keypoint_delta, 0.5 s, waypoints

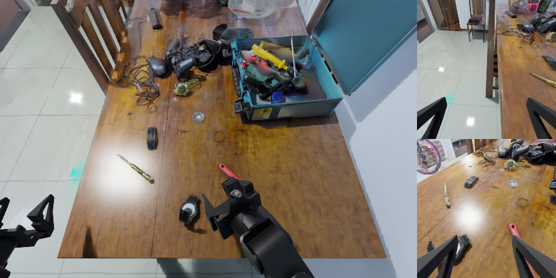R 20 490 141, -49 47 74, 84 0 55, 68. L -416 496 116, -6 35 93, 100 -1 7, 99. Base. Camera 611, 0 87 49, 100 0 0

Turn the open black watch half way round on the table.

R512486551479533369409530440 L500500500 B500500500
